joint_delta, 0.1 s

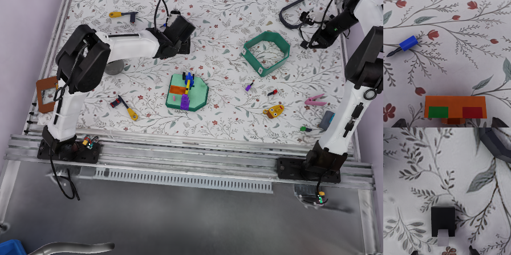R joints -9 135 114 -63 -13 -66, 485 -439 44, 15 21 -97, 84 -54 1, 42. L joints -43 131 92 -17 -28 -34, 453 84 33, 69 0 -73, -1 -100 -2, 71. Camera -154 -21 854, 31 2 -95, 8 -100 1

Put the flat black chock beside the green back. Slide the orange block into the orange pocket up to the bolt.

R507519491520500514501 L508510526508505514501
